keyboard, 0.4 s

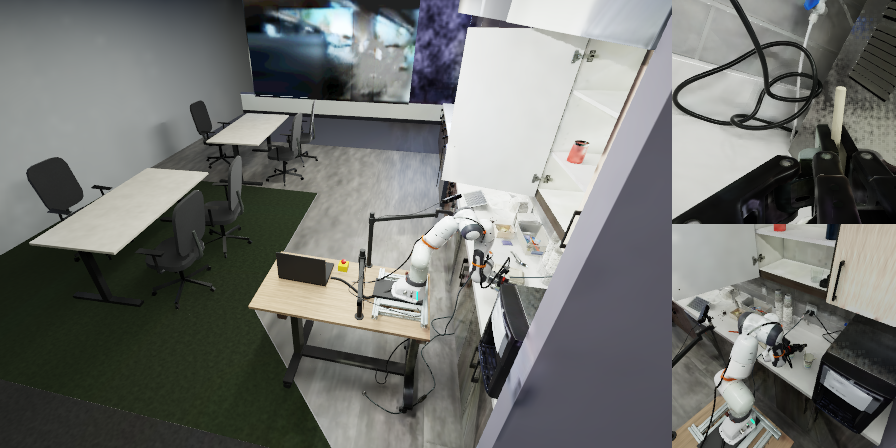R 1141 1447 1482, 77 5 -64, -58 -39 -72, 5. Camera 1646, 0 54 84, 100 0 0

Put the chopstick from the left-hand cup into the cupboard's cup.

> a1 x5
